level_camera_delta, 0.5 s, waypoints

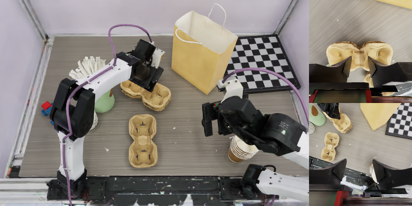R 191 714 348, -24 65 72, 96 3 29, 87. L -39 861 570, 26 87 41, 84 0 -54, 54. Camera 951, -1 87 49, 100 1 0

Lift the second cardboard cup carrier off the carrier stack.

R475520475497454473460 L498512498500500500501
